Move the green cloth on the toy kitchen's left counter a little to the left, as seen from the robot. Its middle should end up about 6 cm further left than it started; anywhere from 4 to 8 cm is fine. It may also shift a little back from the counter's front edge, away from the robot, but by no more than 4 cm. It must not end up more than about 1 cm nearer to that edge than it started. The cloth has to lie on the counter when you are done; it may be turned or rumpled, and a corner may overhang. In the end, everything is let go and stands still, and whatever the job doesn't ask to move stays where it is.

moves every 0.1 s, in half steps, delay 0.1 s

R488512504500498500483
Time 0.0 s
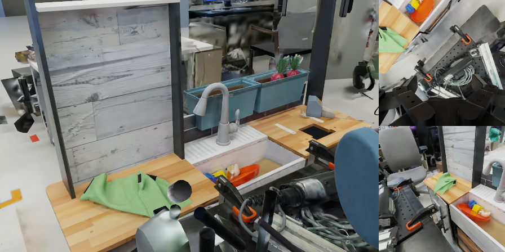C527 R549521386500600496598499479085

R474526507500494500483
R446554515500488500483
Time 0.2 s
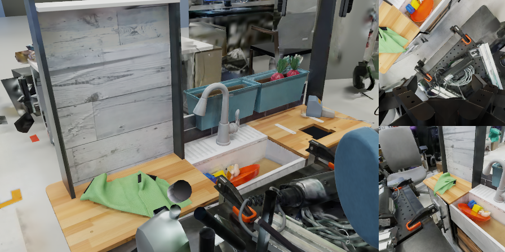C527 R549521387500600497598499479085

R422580520500484500490
R397608526500478500492
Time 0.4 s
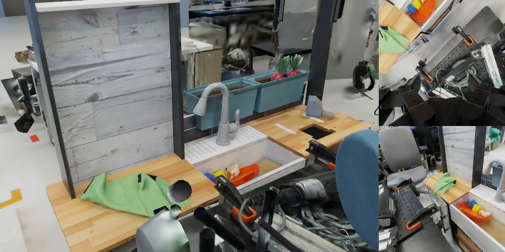C527 R546523388500600497598499481072

R379628530500474500500
R367640531500470500500
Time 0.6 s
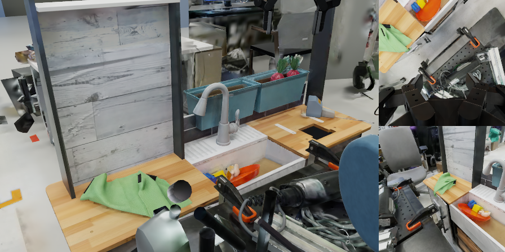C527 R541529390500600497599499485068

R361646533500470500500
R357650531500468500500
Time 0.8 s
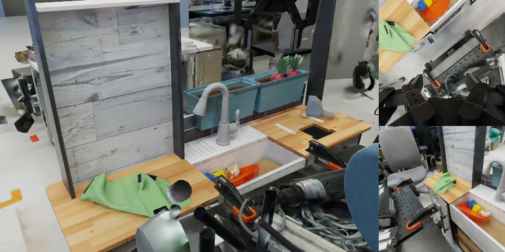C527 R533537392500600498600499492068

R355652531500468500500
R355654531500468500500
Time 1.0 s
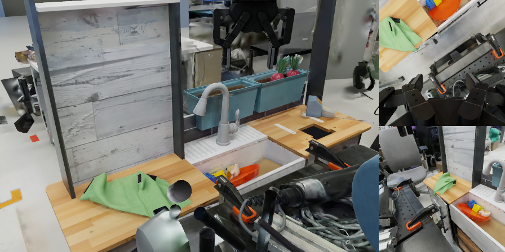C527 R524545394500600498600500498068

R355654531500468500500
R355654533500470502500
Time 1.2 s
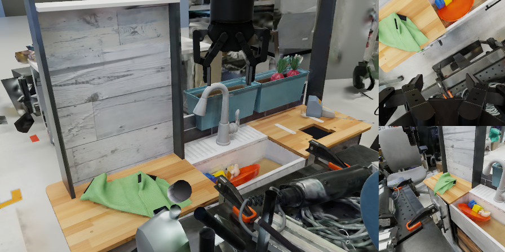C527 R515554397500600498600500505068

R355652533500470502500
R355652535502468502500
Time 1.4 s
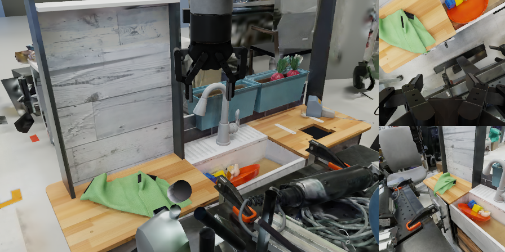C527 R507563399500600498599500511068

R355652535502468500500
R355652535502468500500
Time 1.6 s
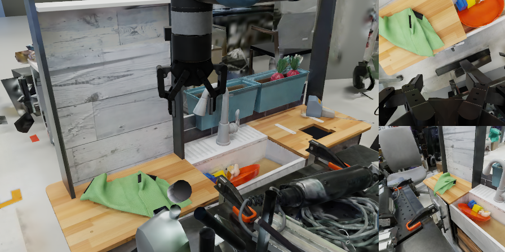C527 R498572401500600499598500518068

R355652535500468500500
R363646533500470500500
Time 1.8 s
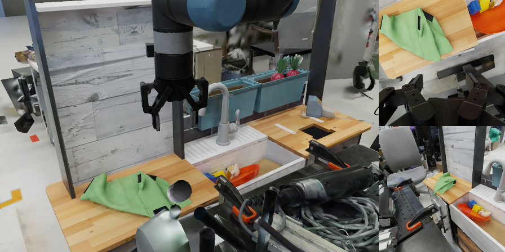C527 R489581404500600499597500524068

R371638531500470500500
R389620526500474500500
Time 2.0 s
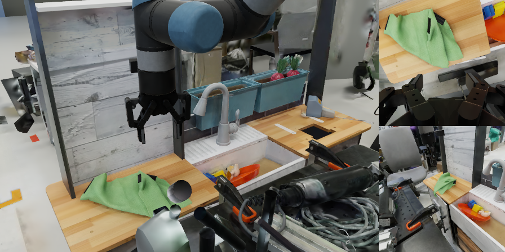C527 R481590406500600499595500530068

R404604522500478500500
R428578515500484500500
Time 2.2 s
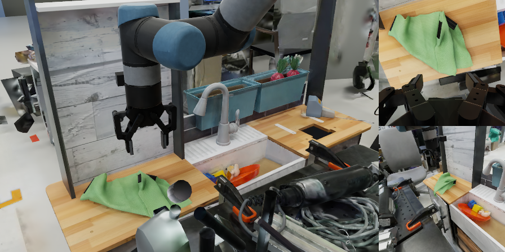C527 R473597408500600500593500536068

R448558509500488500500
R468538505500492500500
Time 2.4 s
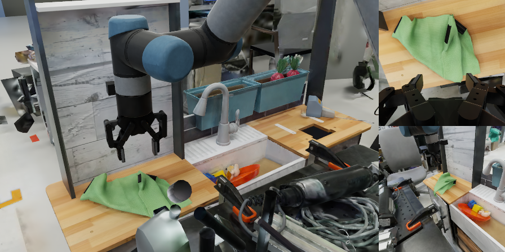C527 R468602409500600500592500539068

R482524502
R492514500
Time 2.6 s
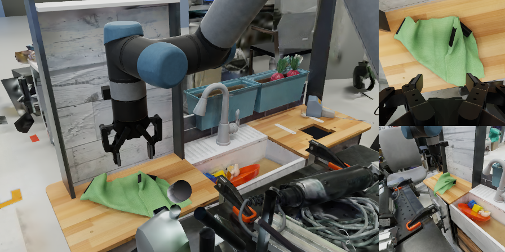C527 R466604410500600500591500541068

R496508498
R498506498
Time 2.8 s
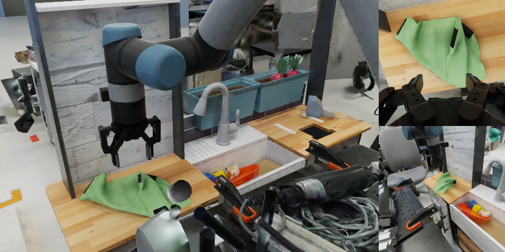C527 R465605410500600500591500541068

R500504498
R500504498
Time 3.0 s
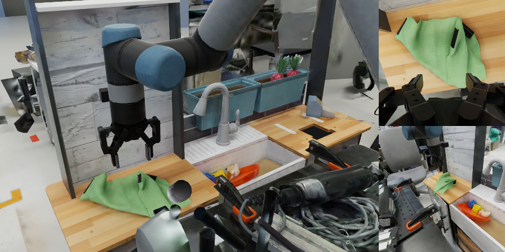C527 R465606410500600500591500542068

hold
hold
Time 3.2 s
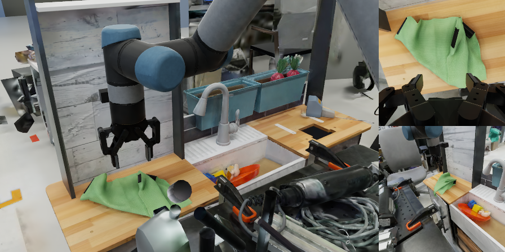C527 R465606410500600500591500542068

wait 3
R498514506504500502500
R496530514506500502500
R492560524510500504500
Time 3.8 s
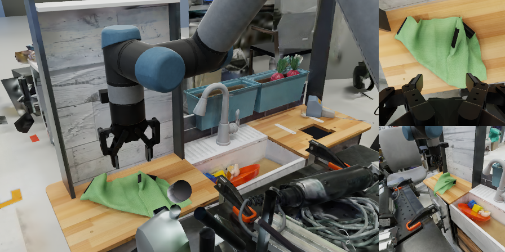C527 R465606410499600500591500542068

R489584534514500506500
R487604538516500508500
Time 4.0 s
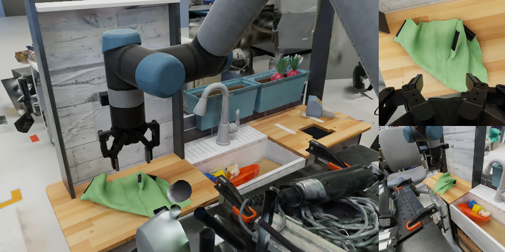C527 R465609411499600502591500542068

R485616542518502508500
R487614538516502508500
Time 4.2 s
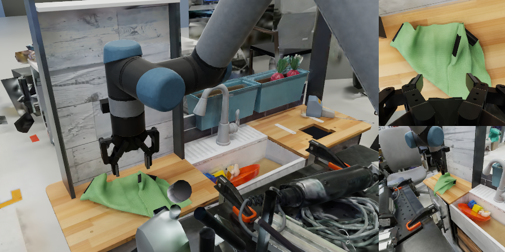C527 R464615413497600505591500542068

R489608534514502506500
R494592524510500504500
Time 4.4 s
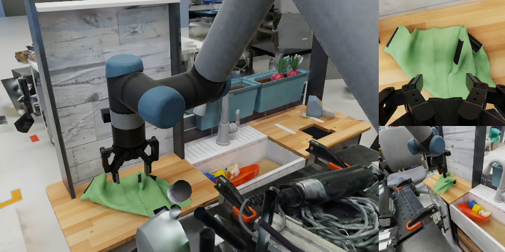C527 R463622416496599509591500542068

R498578516506500502500
R500560510
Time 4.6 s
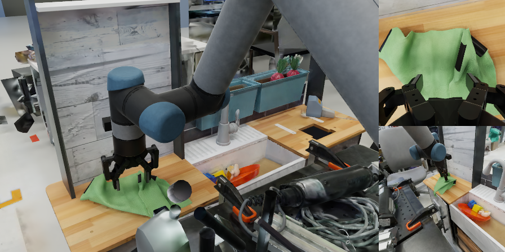C527 R462628417495599511591500542068

R500546506
R496530500500486500500
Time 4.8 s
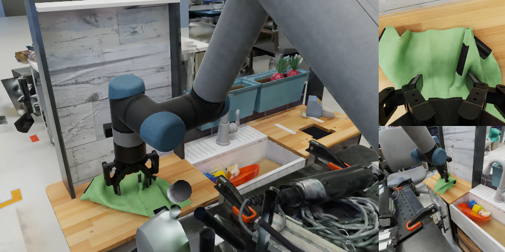C527 R462632418494599512591500542068

R490520494500470500500
R482512486500452500500
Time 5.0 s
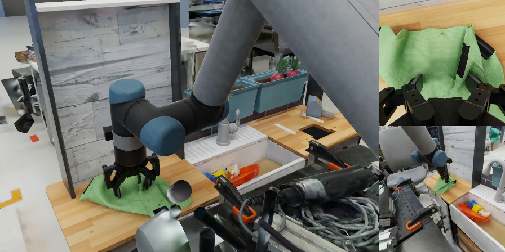C527 R461634418494599512590500543068

R476508480500440500500
R467506475500436500500
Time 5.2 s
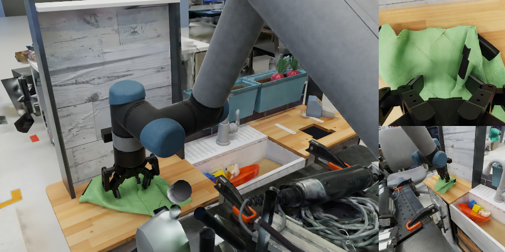C527 R461635417493599512586500551068

R461506471500438500500
R457504471500448500500
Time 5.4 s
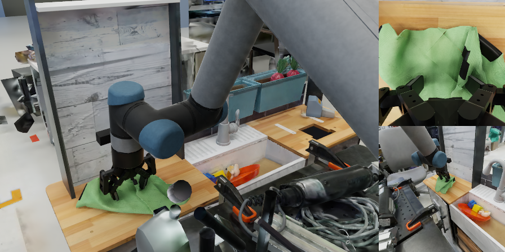C527 R459635416491599511578500562068

R455504469498458500500
R455504471498472500500
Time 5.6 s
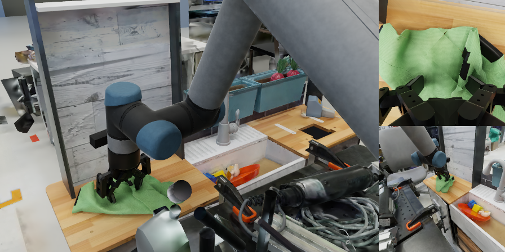C527 R456635415490599510570500571068

R457504471498482500500
R463504475498488500500
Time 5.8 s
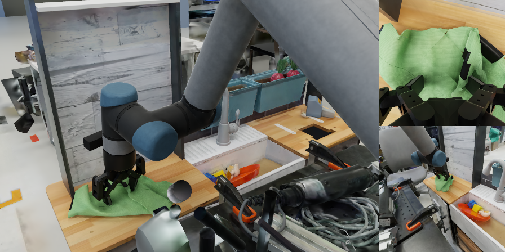C527 R453635413489599509565500576068

R468504477498494498500
R478504482
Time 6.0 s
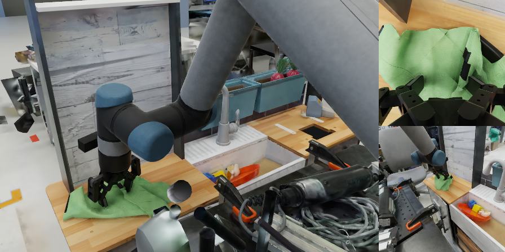C527 R451635412489599509563500577068

R486504486
R494504492
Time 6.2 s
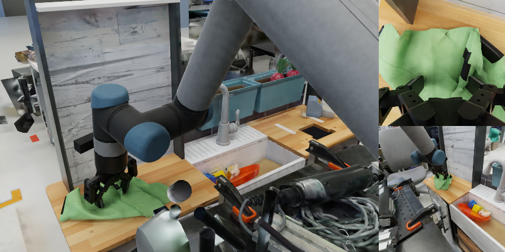C527 R449635411489599509563500578068

R498504494
R500504496
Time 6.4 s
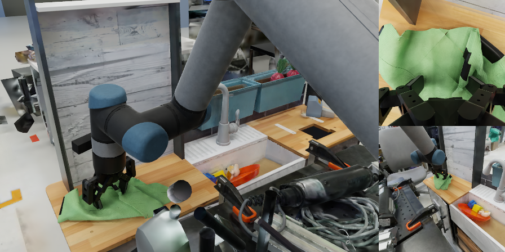C527 R449635410489599508562500578068

R502504498
R502504498
